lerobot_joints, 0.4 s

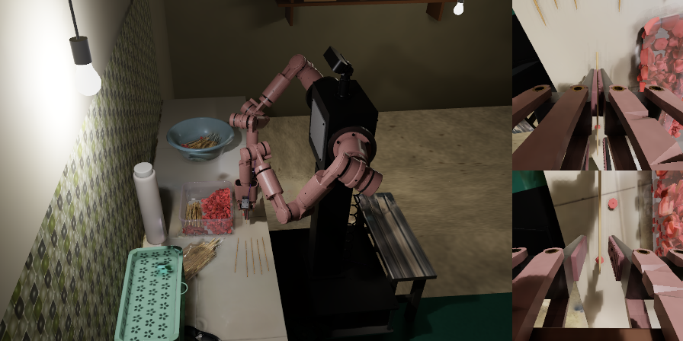R joints -42 101 56 -82 31 107 -15, 301 -26 65, 4 18 -98, 98 -21 0, 25. L joints -120 -113 131 -97 -16 118 -148, 331 105 60, -2 -14 -99, 98 -20 1, 1. Camera 444 1559 1282, -8 -82 -56, -99 10 0
{"right_j1.pos": -42.2, "right_j2.pos": 100.6, "right_j3.pos": 55.8, "right_j4.pos": -81.6, "right_j5.pos": 31.1, "right_j6.pos": 107.3, "right_j7.pos": -15.4, "right_grip.pos": 31, "left_j1.pos": -119.8, "left_j2.pos": -112.8, "left_j3.pos": 131.3, "left_j4.pos": -97.4, "left_j5.pos": -15.8, "left_j6.pos": 118.4, "left_j7.pos": -147.9, "left_grip.pos": 1}

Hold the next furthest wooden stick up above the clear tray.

{"right_j1.pos": -41.8, "right_j2.pos": 100.8, "right_j3.pos": 55.8, "right_j4.pos": -80.8, "right_j5.pos": 30.9, "right_j6.pos": 107.4, "right_j7.pos": -15.6, "right_grip.pos": 0, "left_j1.pos": -119.9, "left_j2.pos": -112.7, "left_j3.pos": 131.3, "left_j4.pos": -97.3, "left_j5.pos": -16.0, "left_j6.pos": 118.5, "left_j7.pos": -147.4, "left_grip.pos": 0}
